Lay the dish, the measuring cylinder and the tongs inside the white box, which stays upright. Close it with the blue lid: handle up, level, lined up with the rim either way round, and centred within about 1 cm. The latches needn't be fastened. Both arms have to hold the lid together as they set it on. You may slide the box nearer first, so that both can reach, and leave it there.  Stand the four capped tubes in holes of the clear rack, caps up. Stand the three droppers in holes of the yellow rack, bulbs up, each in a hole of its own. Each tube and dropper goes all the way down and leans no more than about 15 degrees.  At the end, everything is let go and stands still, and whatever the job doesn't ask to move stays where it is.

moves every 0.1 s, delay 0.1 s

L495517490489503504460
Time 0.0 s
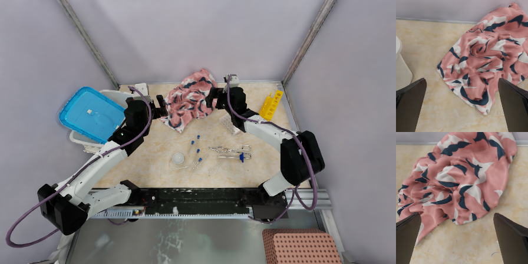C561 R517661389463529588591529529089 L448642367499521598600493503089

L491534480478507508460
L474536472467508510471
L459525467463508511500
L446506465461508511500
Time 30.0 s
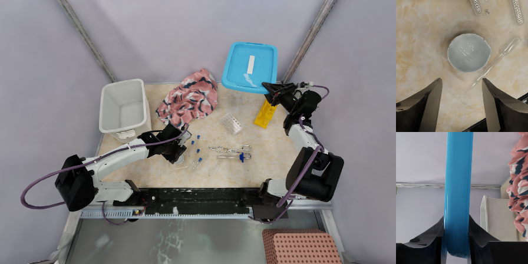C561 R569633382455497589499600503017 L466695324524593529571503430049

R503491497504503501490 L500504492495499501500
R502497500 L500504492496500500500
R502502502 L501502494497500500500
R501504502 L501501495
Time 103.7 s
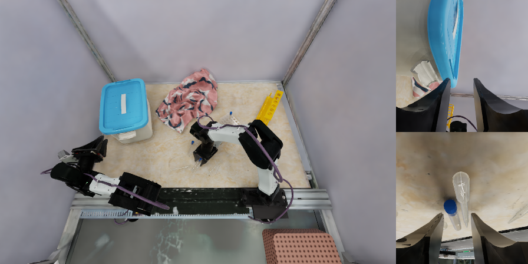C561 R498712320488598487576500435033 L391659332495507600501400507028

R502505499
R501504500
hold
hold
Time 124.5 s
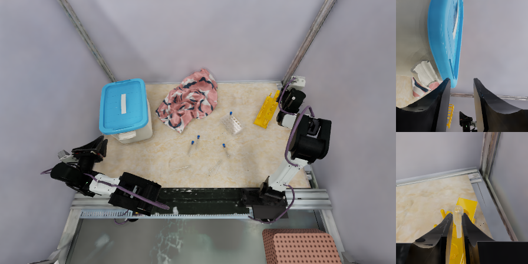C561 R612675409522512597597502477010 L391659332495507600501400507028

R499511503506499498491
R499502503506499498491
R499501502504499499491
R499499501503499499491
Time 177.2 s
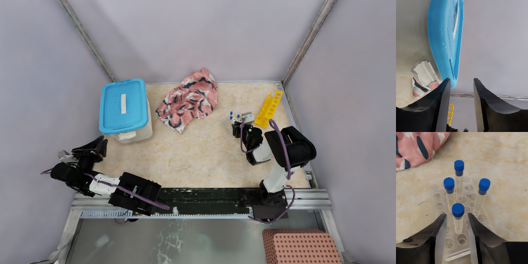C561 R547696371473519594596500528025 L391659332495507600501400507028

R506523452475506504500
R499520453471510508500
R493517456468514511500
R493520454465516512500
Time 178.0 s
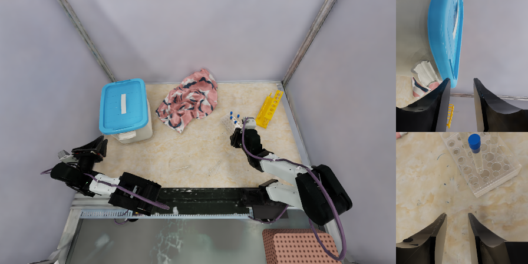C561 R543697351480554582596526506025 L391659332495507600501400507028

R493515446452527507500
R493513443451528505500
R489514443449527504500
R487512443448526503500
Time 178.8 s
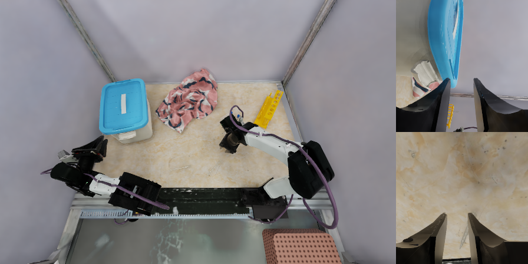C561 R529700334492596526582521446025 L391659332495507600501400507028

R495500456469514499500
R497498462475510498500
R500496470482507498500
R502495476487504498500
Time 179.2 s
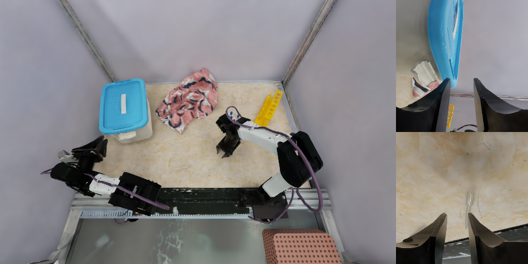C561 R526701327492600504574509433025 L391659332495507600501400507028

R504495481490503498500
R504495483491502497500
R504495484492501497500
R505495485492501497500
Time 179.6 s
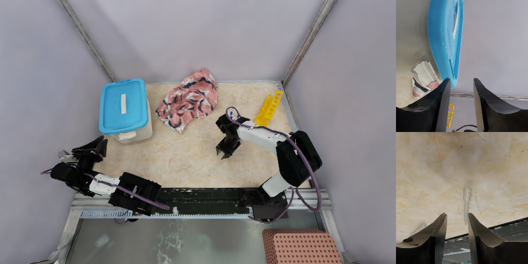C561 R526701325491600500573506432025 L391659332495507600501400507028

R505497486493501497500
R505498487494500497500
R504500490496500498500
R503500494
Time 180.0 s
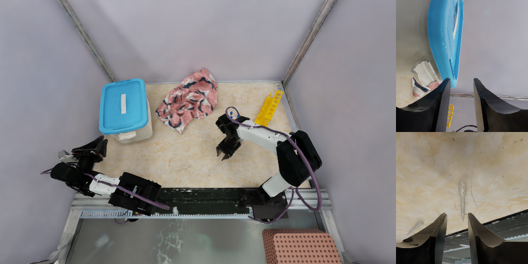C561 R526700323493600496572502431025 L391659332495507600501400507028

R501500498
hold
hold
hold
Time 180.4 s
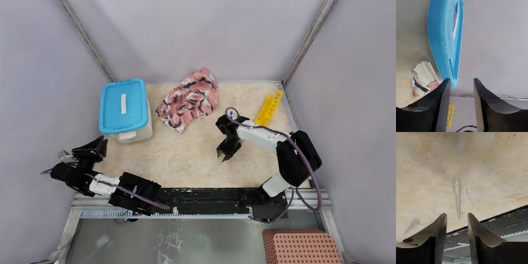C561 R526700322494600494572500431025 L391659332495507600501400507028

hold
R498506502501499500506
R497512502502498501506
R496523500501498500500
R496534498500497500500
R498536497
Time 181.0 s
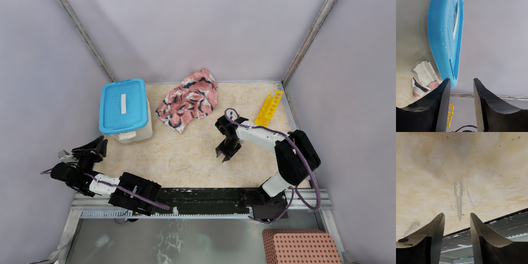C561 R526702322494600494573500431030 L391659332495507600501400507028

R498532499
R497521502503499502500
R496515503503499502500
R497511502502499501500
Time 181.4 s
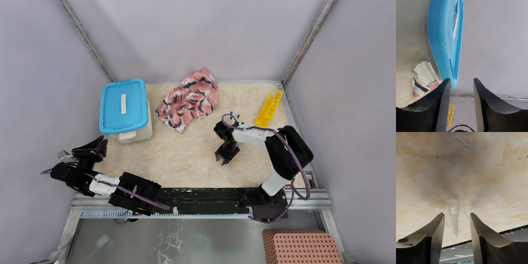C561 R526711320495600492573499432030 L391659332495507600501400507028

R498509501
R500508499
R500506499
R501505499
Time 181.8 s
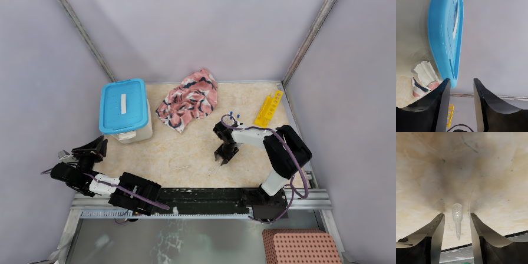C561 R525712321494600493574500432030 L391659332495507600501400507028

R501505499
R502505498
R501504499
R501502499
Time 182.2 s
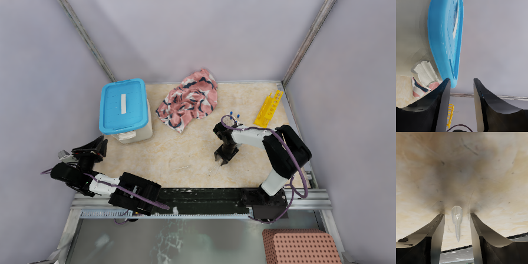C561 R525713321494600493574500432030 L391659332495507600501400507028

hold
hold
hold
R499500500501500501469
R500500500501500501469
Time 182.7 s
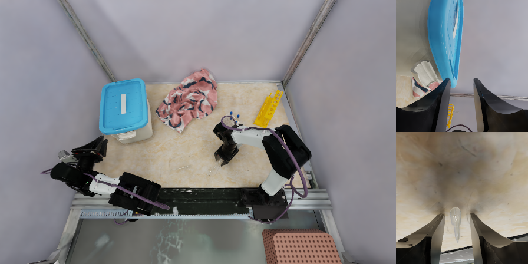C561 R525713320494600493574499432025 L391659332495507600501400507028

R499500501501500501481
R499500502501500500491
R499500502501500500491
R499500502501500500491
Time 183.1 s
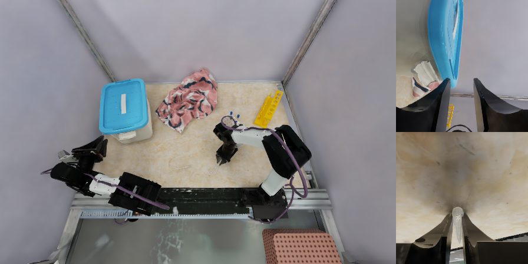C561 R525713320494600492574499433010 L391659332495507600501400507028

R499495502
R499490502
R500479503502500500491
R502469504
R515459516510495498491
R528454527516491495491
R547449538524487491491
R561446545528486487491
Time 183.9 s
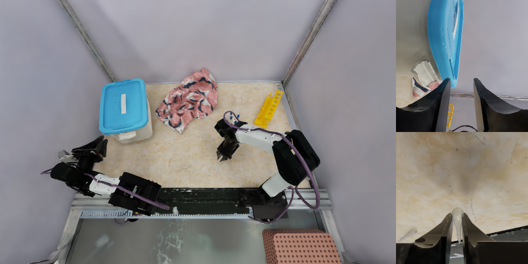C561 R527704324492600503577508436010 L391659332495507600501400507028

R569442553533486484491
R571439560537486482491
R571435566540488480491
R570432572543489479491
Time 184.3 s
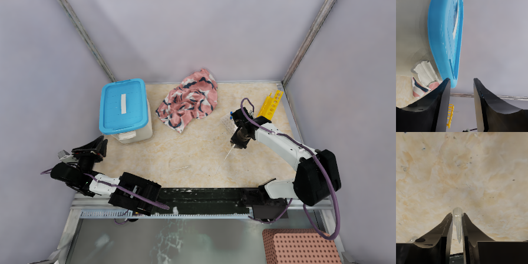C561 R545690338500594533583518448010 L391659332495507600501400507028

R569425576545491477491
R569419578546492477491
R569414575547494476491
R569410573547495476491
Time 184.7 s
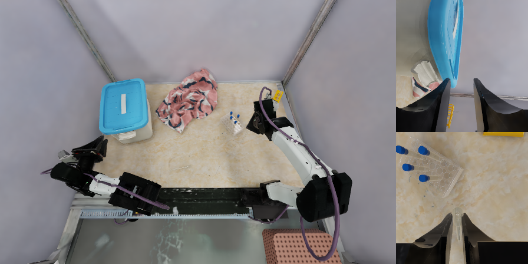C561 R564674357511574566590521461010 L391659332495507600501400507028

R566410568547495475491
R562412563545494476491
R558427555538493476491
R555441550531492476491
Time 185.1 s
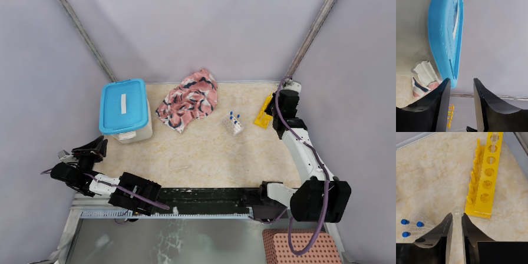C561 R585655375523540589594516469010 L391659332495507600501400507028

R545459543523492478491
R536468537519492480491
R522474535515493486491
R514479535513494490491
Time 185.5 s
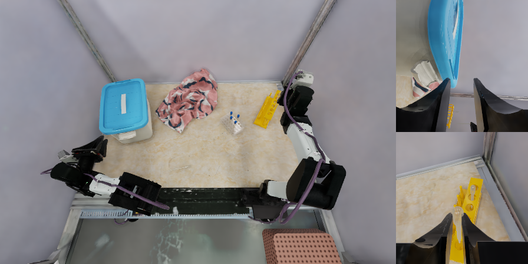C561 R600650387524521595596505474010 L391659332495507600501400507028

R509485530510496493491
R508484526510497494491
R508479518510499495491
R507476514511499495491
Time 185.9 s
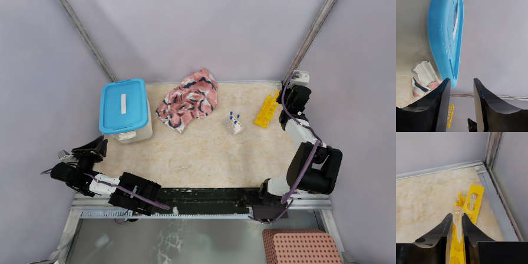C561 R601655394521519596597502478010 L391659332495507600501400507028

R506475511510499496491
R506476509509499496491
R506479507507499497491
R505480506506499497491
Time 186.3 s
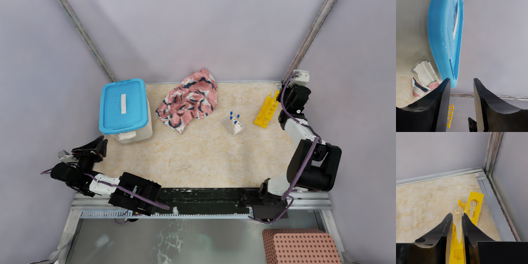C561 R602654395521515597598501478010 L391659332495507600501400507028

R505482505505500497491
R506482505505500497491
R506482505505500498491
R505484504504500498491
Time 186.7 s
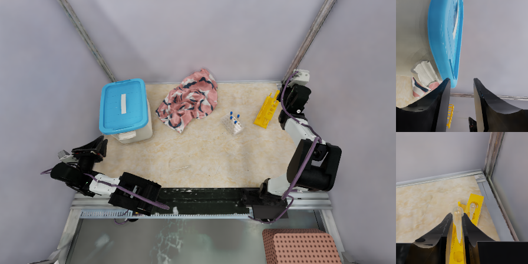C561 R602653396521513597598501478010 L391659332495507600501400507028

R503488503503500499491
R500495501
hold
R499502499
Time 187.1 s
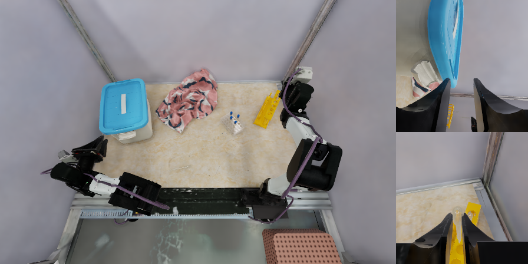C561 R603649397521509597598500479010 L391659332495507600501400507028

R500502499
R500502499
R500502499
R499502499
R499502499
R500502499
R500502499
R500502500
R500505499
R501509498
R503519496
R505528495499500502491
R504537496
R503539498
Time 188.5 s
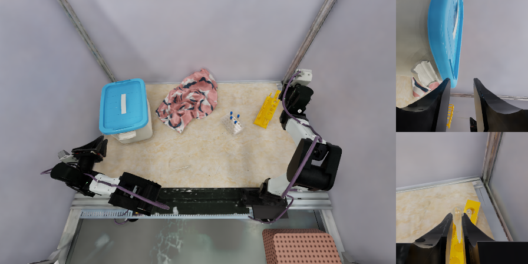C561 R604652396522510597598500478010 L391659332495507600501400507028

R500542501
R500544502
R500543502503500500491
R501540501504500500491
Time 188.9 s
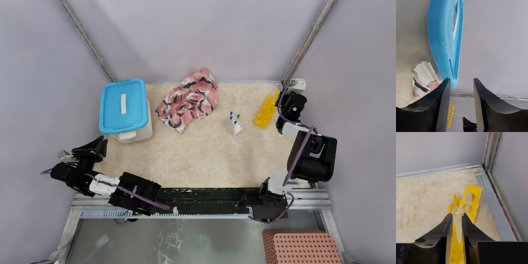C561 R604667396521513597598500479010 L391659332495507600501400507028

R500530501505500500491
R501520501506500500491
R501510501506500500491
R500506500505500500491
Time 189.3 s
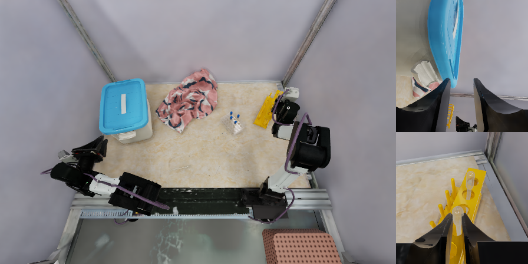C561 R605679397521513597598500479010 L391659332495507600501400507028

R500503499504500500491
R499502498
R499504497
R499505497
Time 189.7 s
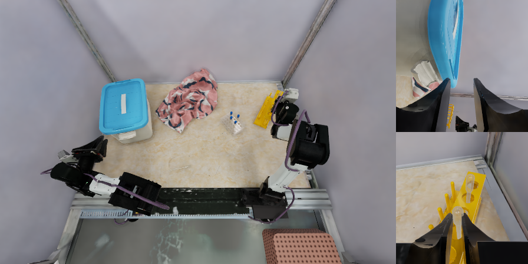C561 R605678397521509597598500479010 L391659332495507600501400507028

R499506496
R499507496
R499507497
R500504498
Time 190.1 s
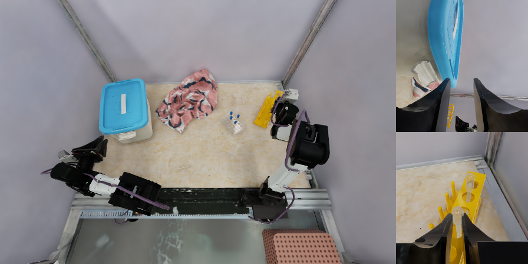C561 R605679397521509597598500479010 L391659332495507600501400507028

hold
hold
hold
hold
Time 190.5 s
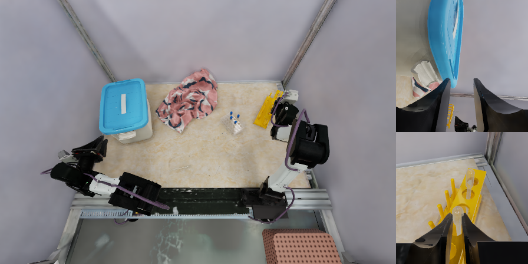C561 R605680396521510597598501479010 L391659332495507600501400507028

hold
R500498500
R500497500
R499494501
R499492501
R498492502
R497493503
R497495504
R498497504
R499499503
R499500503
R499501503
R499501503
R499501503
R499500503
R499499503
R499499503
R499499503
R499499503
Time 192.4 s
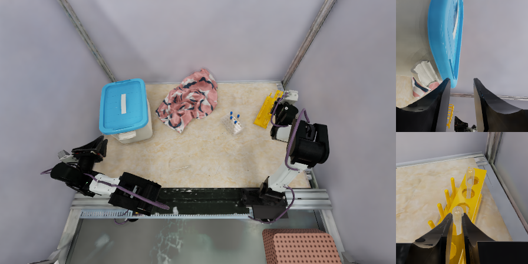C561 R605681396521510597598501479010 L391659332495507600501400507028

R499498503
R499497503
R500496502
R501496502
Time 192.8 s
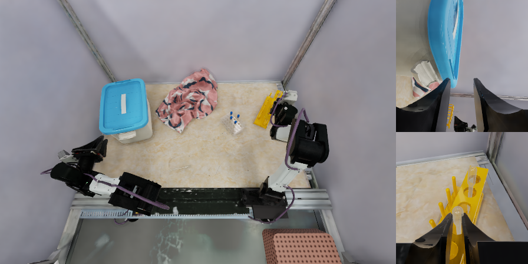C561 R604681397521510597598501479010 L391659332495507600501400507028

R501496502
R501497502
R501498501
hold
